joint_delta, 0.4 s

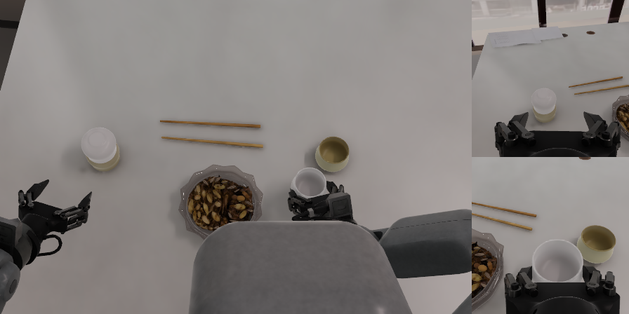R joints 18 40 -104 114 98 17 47, 478 -155 75, 69 17 -70, 25 -97 1, 75. L joints 104 -36 -56 -127 -51 34 2, 416 325 227, 78 -23 -58, -29 -96 -1, 89. Camera -45 6 1373, 42 0 -91, -1 -100 0

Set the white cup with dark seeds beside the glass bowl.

R445538496478477539519459
